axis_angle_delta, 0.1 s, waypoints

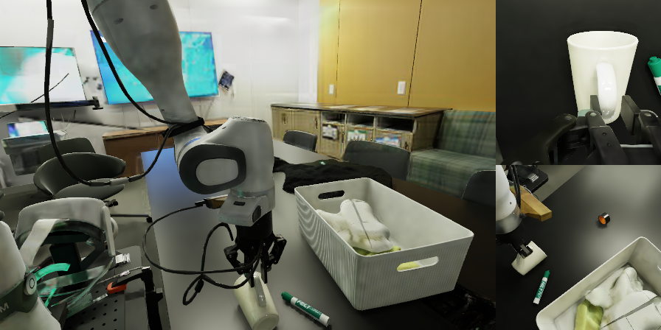R 439 -28 109, -2 -5 -100, 100 -4 -2, 27. Camera 278 -429 508, 34 89 -30, 93 -37 -6

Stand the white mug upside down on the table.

position: -0.2 -0.2 -0.5; rotation: 1.00 -0.09 0.03 17.2; gripper: 2.7
